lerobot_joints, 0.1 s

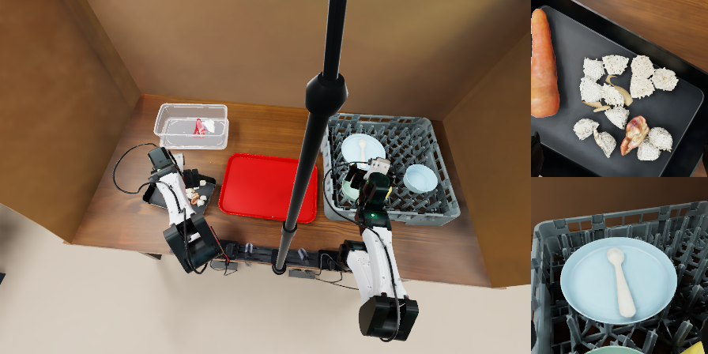R joints -2 39 26 -6 12 4, 291 -292 232, 91 -22 -35, -24 -97 0, 94. L joints 38 65 46 -48 7 19, 217 384 143, 39 13 -91, 30 -95 -1, 94. Camera -178 43 992, 47 3 -88, 9 -100 1
{"right_j1.pos": -1.9, "right_j2.pos": 39.4, "right_j3.pos": 25.7, "right_j4.pos": -6.5, "right_j5.pos": 12.1, "right_j6.pos": 4.0, "right_grip.pos": 99, "left_j1.pos": 38.2, "left_j2.pos": 65.2, "left_j3.pos": 45.7, "left_j4.pos": -48.3, "left_j5.pos": 7.1, "left_j6.pos": 19.0, "left_grip.pos": 99}

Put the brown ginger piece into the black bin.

{"right_j1.pos": -1.9, "right_j2.pos": 39.4, "right_j3.pos": 25.7, "right_j4.pos": -6.5, "right_j5.pos": 12.1, "right_j6.pos": 4.0, "right_grip.pos": 100, "left_j1.pos": 38.3, "left_j2.pos": 64.2, "left_j3.pos": 47.4, "left_j4.pos": -48.9, "left_j5.pos": 7.8, "left_j6.pos": 19.3, "left_grip.pos": 100}
